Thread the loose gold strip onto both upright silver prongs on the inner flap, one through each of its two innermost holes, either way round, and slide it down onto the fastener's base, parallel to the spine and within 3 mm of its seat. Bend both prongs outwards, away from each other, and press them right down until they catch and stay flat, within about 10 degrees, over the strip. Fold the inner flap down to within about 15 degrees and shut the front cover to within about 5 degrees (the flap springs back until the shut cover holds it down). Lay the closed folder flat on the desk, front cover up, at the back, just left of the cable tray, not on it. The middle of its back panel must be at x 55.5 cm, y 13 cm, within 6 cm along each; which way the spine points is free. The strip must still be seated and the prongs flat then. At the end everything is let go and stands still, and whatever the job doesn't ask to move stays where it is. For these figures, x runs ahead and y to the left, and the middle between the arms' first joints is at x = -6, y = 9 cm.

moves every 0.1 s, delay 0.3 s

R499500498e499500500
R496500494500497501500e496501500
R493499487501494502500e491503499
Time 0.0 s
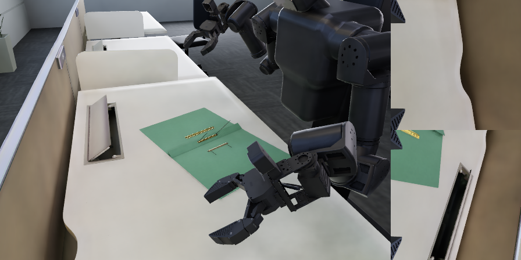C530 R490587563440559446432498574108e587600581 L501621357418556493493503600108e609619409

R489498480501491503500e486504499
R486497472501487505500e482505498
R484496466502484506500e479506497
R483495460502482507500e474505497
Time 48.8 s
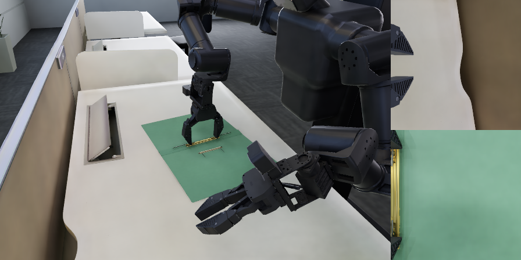C530 R505654484500600500590500544108e496533534 L501621358418556493493503600031e620615397

R501502501
R501502501
R501503501
R501503501
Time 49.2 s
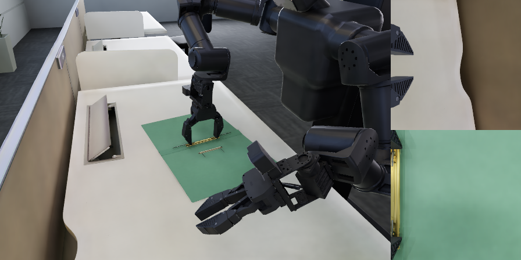C530 R505654484500600500589500545108e496533535 L501621358418556493493503600031e620615397

R501503501
R501503501
R501503501 L497498502499501501500e499500499
R501502501 L489491508497505502500e496499496
R501502501 L479483518495510504500e492498492
R501503501 L469472529492514507500e489496489
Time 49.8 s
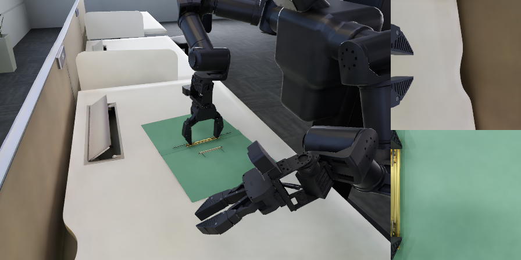C530 R505654484500600500589500545108e496533535 L501621358417556493493503600031e619614396

R501503501 L465466540489519509500e486495486
R501503501 L463463552486523509500e484493483
R501503501 L465463563483527509500e481491481
R501503501 L471465574481530510500e480489479
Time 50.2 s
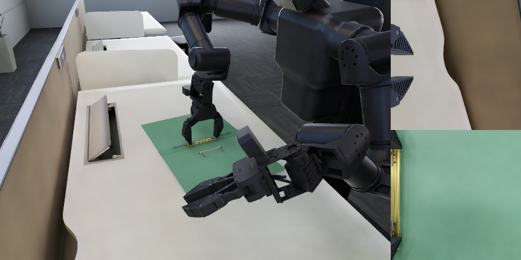C530 R505654484500600500589500545108e496533535 L490611368412548503512515598031e616613392

R501503501 L480472580480532509500e481487478
R501503501 L491483584477535507500e480485477
R501503501 L503495584475536506500e480483477
R501503501 L515509580474536504500e482481477
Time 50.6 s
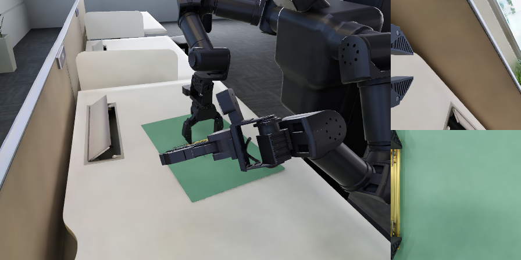C530 R505654484500600500589500545108e496533535 L479597396413541528545543578031e609609384

R501503501 L527523571473536502500e484480478
R501503501 L536534558471536500500e485478478
R501503501 L544545542470535498500e487477479
R501503501 L549550525471533497500e490477480
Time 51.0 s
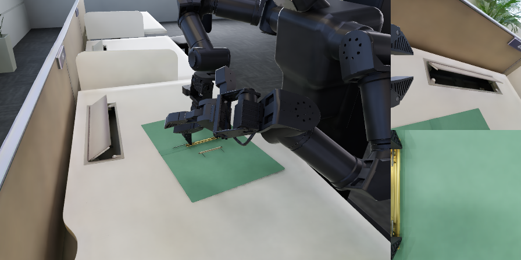C530 R505654484500600500589500545108e496533535 L484599428432551552570567526031e602601375

R501502501 L552554508472531496500e494478482
R501502501 L551553493473529495500e495479484
R501503501 L549550482474526494500e496480485
R501503501 L545544474476523494500e498481487
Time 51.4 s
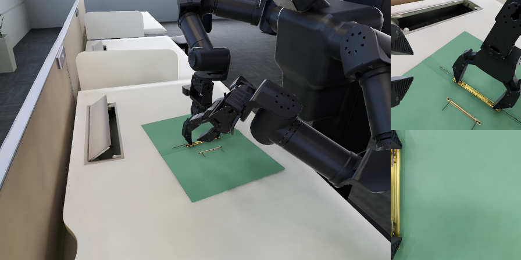C530 R505654484500600500589500545108e496533535 L504619440460576551569562463031e599592367

R501503501 L541537470479520494500e500483489
R501503501 L535530468482517495500e501485491
R501503501 L528523471486513496500e501488493
R501502501 L520516478490509496500e501491495
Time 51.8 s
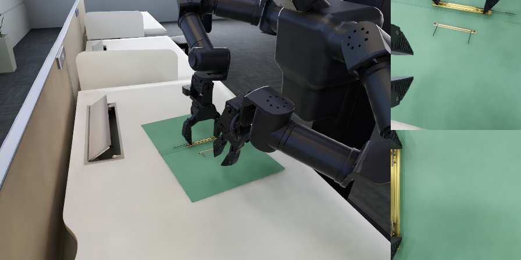C530 R505654484500600500589500545108e496533535 L523638430482593532554537424031e598585362

R501503501 L511509487494505498500e499495497
R501503501 L504503494497502499500e499498499
R501503501
R501503501
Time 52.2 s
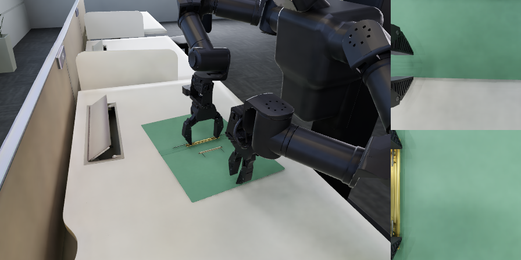C530 R505654484500600500589500545108e496533535 L532645421490598520544522413031e599581360

R501503501
R501503501
R501503501
R501503501
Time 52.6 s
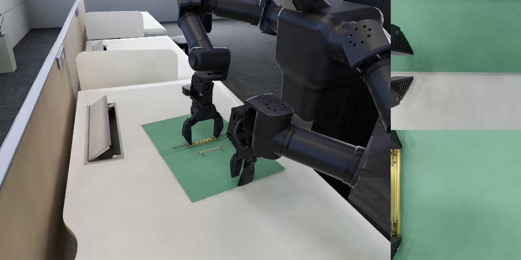C530 R505654484500600500589500545108e496533535 L532645421491598519544521412031e598581360

R501503501
R501503501
R501502501 L499502501
R501503501 L498505502
R501503501 L498506503
R501503501 L500505503
R501503501 L501505502
R501503501 L501505501
R501503501 L501505500
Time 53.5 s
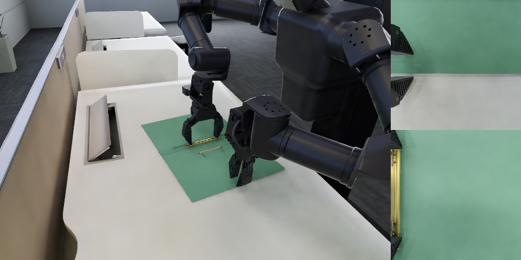C530 R505654484500600500589500545108e496533535 L531646422491598518543521412031e598582360

R501503501 L501505500
R501503501 L501505501
R501503501 L501505501
R501503501 L501505501
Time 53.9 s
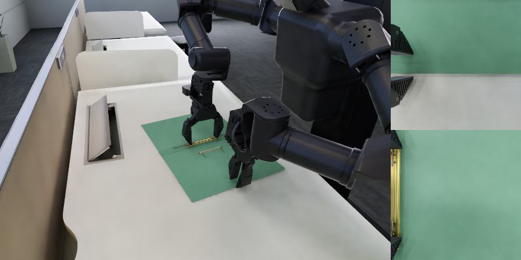C530 R505654484500600500589500545108e496533535 L531648422491598518544521412031e598583360

R501503501 L501505500
R501503501 L501505501
R501502501 L500500500
R501503501
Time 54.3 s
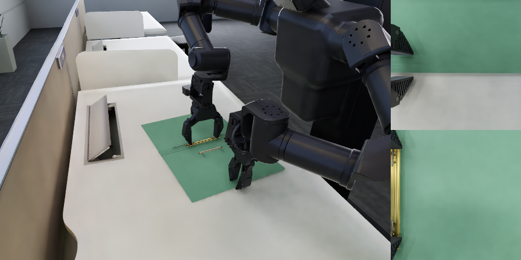C530 R505654484500600500589500545108e496533535 L531649422491598518544521412031e598583361

R501503501 L500499500
R501503501
R501503501
R501503501
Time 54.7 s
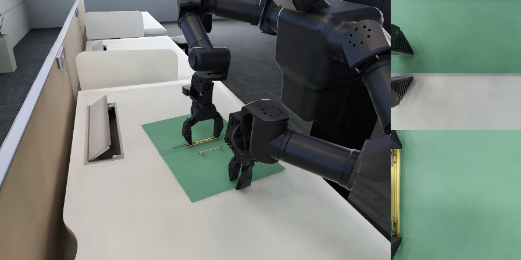C530 R505654484500600500589500545108e496533535 L532649422491598519544521412031e598583361

R501503501 L499500502
R501503501 L499500504
R501502501 L498500505
R501503501 L497500506
R501503501 L498500505
